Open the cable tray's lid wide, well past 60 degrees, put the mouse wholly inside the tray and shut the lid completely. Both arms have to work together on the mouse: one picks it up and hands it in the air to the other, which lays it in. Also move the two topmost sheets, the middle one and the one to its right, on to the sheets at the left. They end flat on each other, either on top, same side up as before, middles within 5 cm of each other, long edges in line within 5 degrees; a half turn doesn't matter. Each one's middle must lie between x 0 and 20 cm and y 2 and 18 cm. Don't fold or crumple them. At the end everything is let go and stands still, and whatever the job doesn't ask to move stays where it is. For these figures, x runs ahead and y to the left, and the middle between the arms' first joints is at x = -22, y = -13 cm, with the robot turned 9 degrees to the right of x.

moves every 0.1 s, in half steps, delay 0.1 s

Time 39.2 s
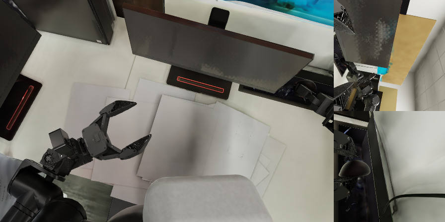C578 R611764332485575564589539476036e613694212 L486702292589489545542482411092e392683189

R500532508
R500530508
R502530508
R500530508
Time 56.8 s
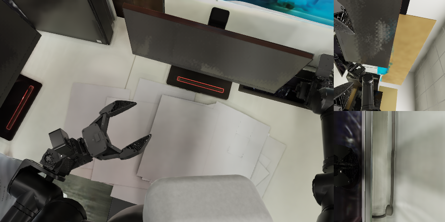C578 R624794340520590539596490473000e594690248 L486702292589489545542482411092e392683189

R502506500
R502508500
R502506500
R500504502
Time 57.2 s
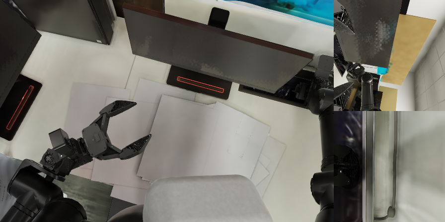C578 R625796340520590538596490473000e593689249 L486702292589489545542482411092e392683189

R500506502
R500506502
R500506502
R500506502
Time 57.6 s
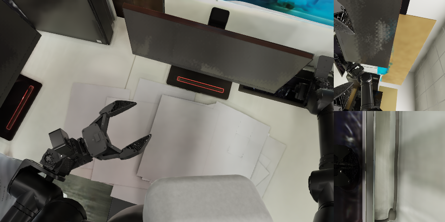C578 R625797340520590539596490473000e592689250 L486702292589489545542482411092e392683189

R500504500
R501502496
R500500494
R501502489
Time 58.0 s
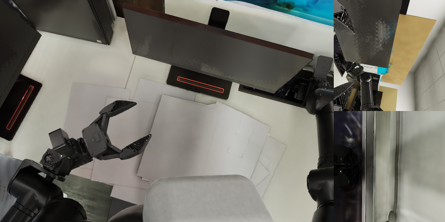C578 R624798340520590539596490474000e592690249 L486702292589489545542482411092e392683189

R501502489
R501502487
R500500500
R500500500
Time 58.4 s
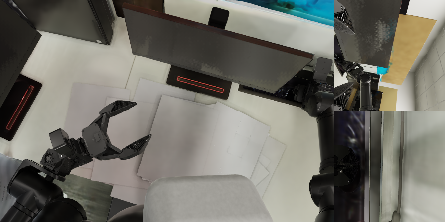C578 R624798338520590539596490474000e593691247 L486702292589489545542482411092e392683189

hold
hold
R506500499
R504498499
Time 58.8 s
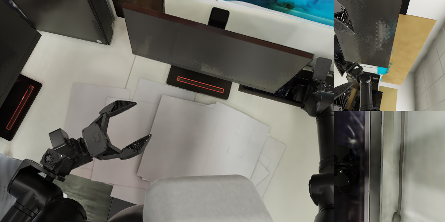C578 R623798339520590539596490474000e593691248 L486702292589489545542482411092e392683189

hold
hold
hold
hold
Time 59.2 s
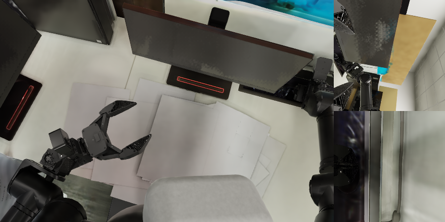C578 R624797339520590539596490474000e595691245 L486702292589489545542482411092e392683189

R495454495
R487408491
R481388505516498500500
R468396510529496501500
R463414499534496504500
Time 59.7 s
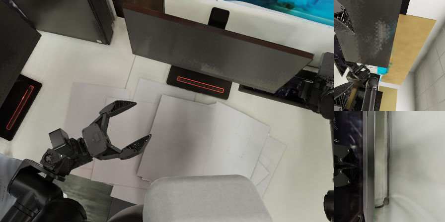C578 R620778338520586546596493473000e603694233 L486702292589489545542482411092e392683189

R461414501538498505500
R470414514525498502500
R475416525511498501500
R491442539506500500500
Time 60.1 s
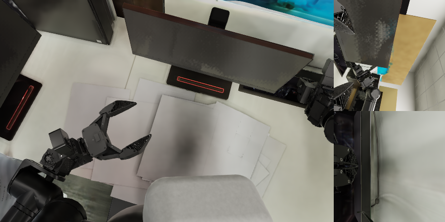C578 R614762340517578561596499473000e607697222 L486702292589489545542482411092e392683189

R501478539
R503510528
R503510528
R503506530
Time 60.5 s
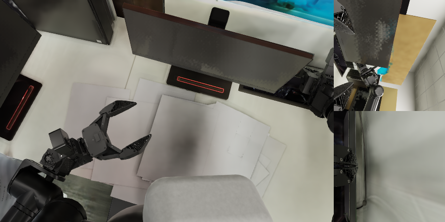C578 R615760347518576562596500473000e606695226 L486702292589489545542482411092e392683189

R503506528
R500516516
R498526507
R496532499
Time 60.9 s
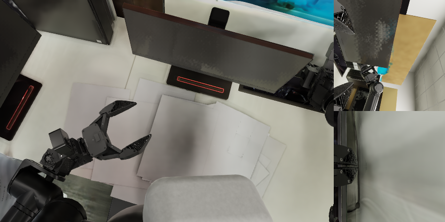C578 R616762351518576562596500473000e605695230 L486702292589489545542482411092e392683189

R495530497
R492520485
R490512476
R488512468
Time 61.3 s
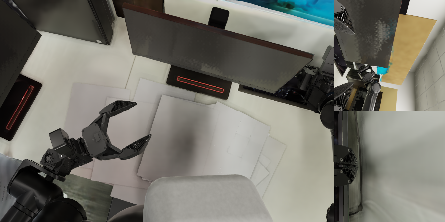C578 R615765349518576563596500473000e604696228 L486702292589489545542482411092e392683189

R489514466
R491512473
R492512475
R492512477
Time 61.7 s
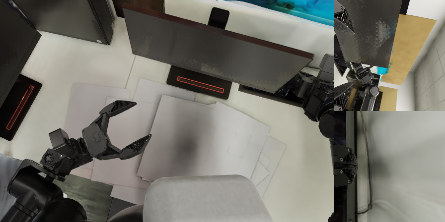C578 R613767344518576562596500473000e605698223 L486702292589489545542482411092e392683189

R494514477
R495514479
R496510483
R496508484
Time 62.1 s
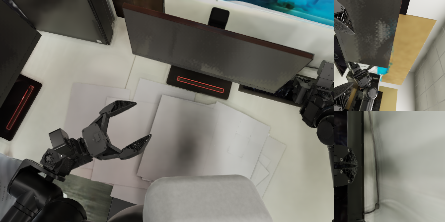C578 R612769340517576562596500473000e605699220 L486702292589489545542482411092e392683189

R497508488
R496510491
R496510491
R496510493
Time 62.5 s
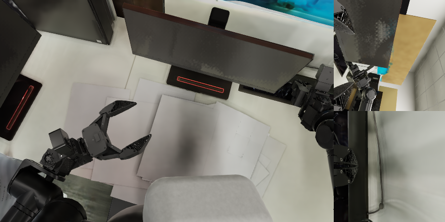C578 R612771338517576562596500473000e605699218 L486702292589489545542482411092e392683189

R498510492
R499510494
R498510492
R496510493
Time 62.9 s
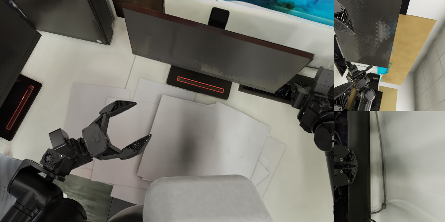C578 R612772337518576562596500473000e605700217 L486702292589489545542482411092e392683189

R496512493
R496510493
R494512493
R494512493
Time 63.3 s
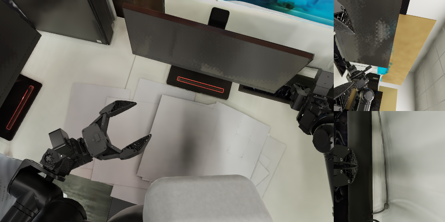C578 R612774336518576562596500473000e605700216 L486702292589489545542482411092e392683189

R494512493
R496512491
R494510493
R495506495
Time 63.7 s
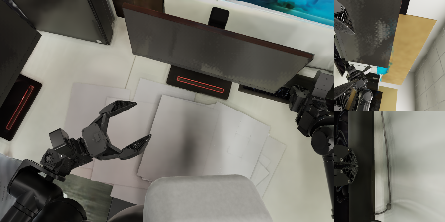C578 R611775335518576562596500473000e605701215 L486702292589489545542482411092e392683189

hold
hold
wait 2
R498506500
R498508500
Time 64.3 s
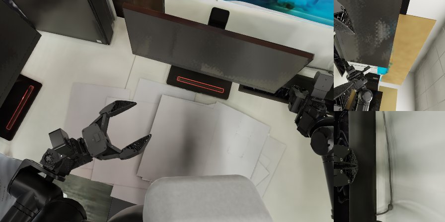C578 R611776335518576562596500473000e605701215 L486702292589489545542482411092e392683189

R498508499
R498508499
R498510499
R498512499
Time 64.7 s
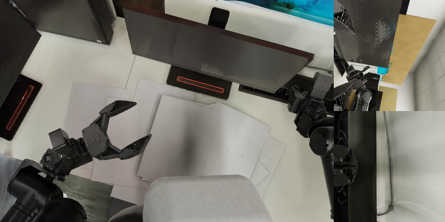C578 R611777335518576562596500473000e604701215 L486702292589489545542482411092e392683189

R496512499
R496512499
R496510499
R498510499
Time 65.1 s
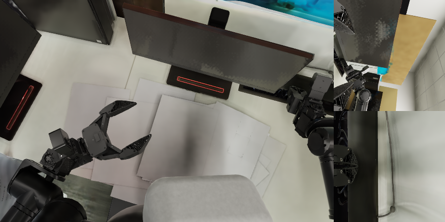C578 R611778335518576562596500473000e604701215 L486702292589489545542482411092e392683189

R498510499
R498510499
R495514497
R500500500500500500500
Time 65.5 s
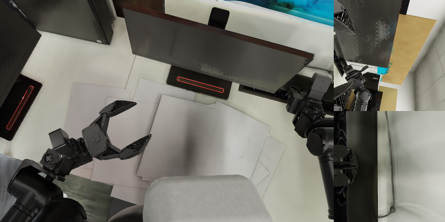C578 R611779335518575563596500473000e604702215 L486702292589489545542482411092e392683189

R500500500
hold
hold
hold
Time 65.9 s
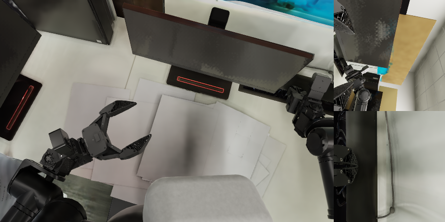C578 R610779335518576563596500473000e604702215 L486702292589489545542482411092e392683189

R499490496500500500514 L500500500500500500460
R498478492500498500508 L500500500500500500460
R500470494502498500507 L500500500500500500460
R503466495502498500500 L500500500500500500460
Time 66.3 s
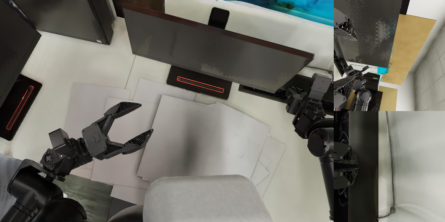C578 R610776334517576563597500474007e605701214 L486702292589489545542482411056e392683189

R500468494 L500500500500500500464
R501466496500498500500 L500500500500500500474
R501466496502496500500 L500500500500500500486
R501476498 L500500500500500500495
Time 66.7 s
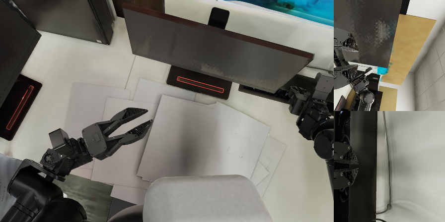C578 R609770333516576563597500476007e607699212 L486702292589489545542482411023e392683189

R500480492500496500500
R495478489500494500500
R500468490502492500500
R497472486502490500500
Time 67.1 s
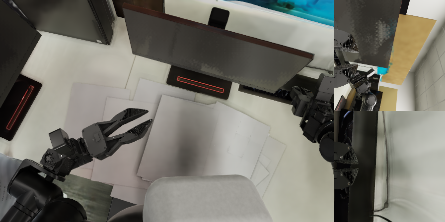C578 R609766330513576564598500480007e610697209 L486702292589489545542482411022e392683189

R499472486502490500500
R497472486500492500500
R497470486500492500500
R499478494502494500500
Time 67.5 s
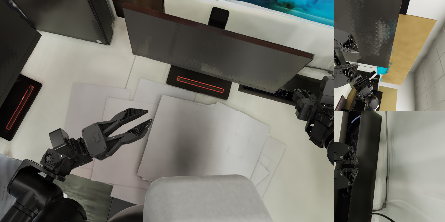C578 R608761327509576564599500487007e614694206 L486702292589489545542482411022e392683189

R500480492502494500508
R497476488500492500508
R499470488500490500507
R497468488502492500500
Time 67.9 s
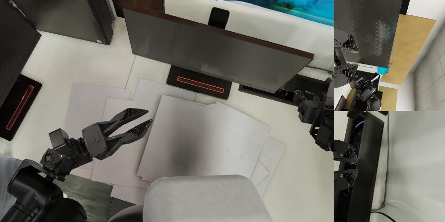C578 R607757325505576565600500492014e617691204 L486702292589489545542482411022e392683189

R497470486502492500500
R495472487500490500500
R499474488500492498500
R498478492502494500500
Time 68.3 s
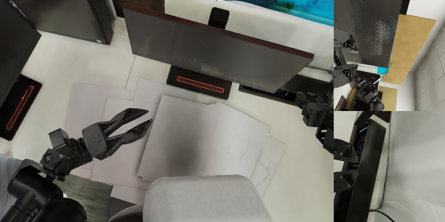C578 R607752322502576565600500498015e620687201 L486702292589489545542482411022e392683189

R498482492502494500505
R498482490502494500505
R498480492502494500500
R498482492
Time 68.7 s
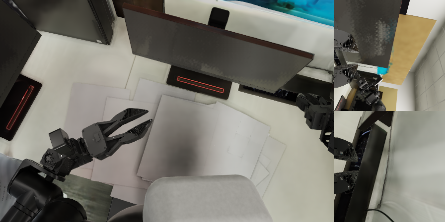C578 R606749320499576565600500502019e622684199 L486702292589489545542482411022e392683189

R499482494500496500500
R497484497
R500484498502496500500
R500484498
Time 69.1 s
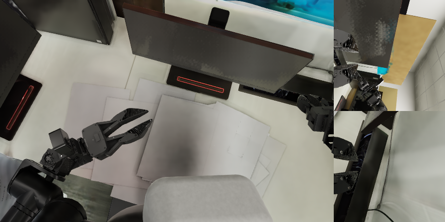C578 R605747319497576565600500505019e623681198 L486702292589489545542482411022e392683189

R501486496500496500500
R497488497
R500488498502496500500
R498486499
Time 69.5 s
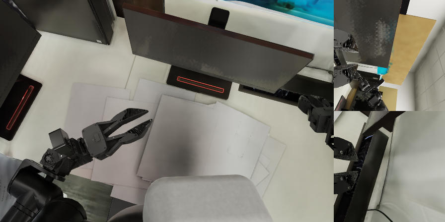C578 R605745318495576565600500507019e624679197 L486702292589489545542482411022e392683189

R499488496500496500500
R499488496
R501488498
R498486499502496500500
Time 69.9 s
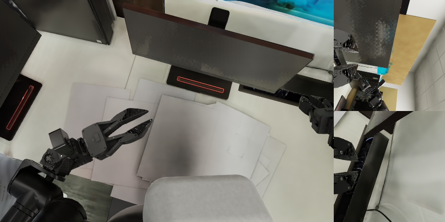C578 R605743317494576565600500509019e625678197 L486702292589489545542482411022e392683189

R497488497
R500488498
R500492500
R500494502
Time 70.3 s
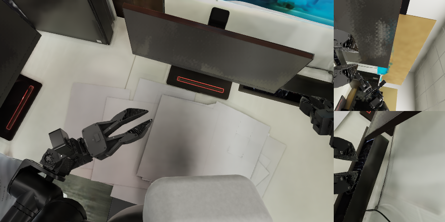C578 R604742316493576565599500511019e626676196 L486702292589489545542482411022e392683189

R500496502
R500496502
R500496502
hold
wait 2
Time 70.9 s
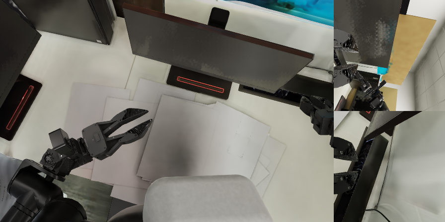C578 R605742316493576565599500511019e626676196 L486702292589489545542482411022e392683189

L500502502e499500502
L501506504503500503500e499502504
L501510506508498508500e498504507
L502514510514498513500e497506511
L503516514516498515500e496508516
L502518518519496518500e495510520
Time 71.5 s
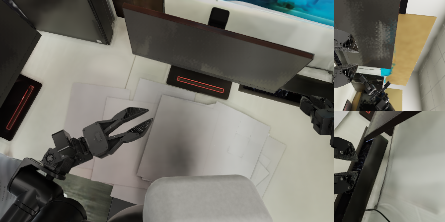C578 R605742316493576565599500511019e626676196 L486704294589493545545493411022e392684191

L504520517522496521500e495510522
L506520517526498522500e494512524
L509520518531500523500e493514531
L511520518535500524500e494514533
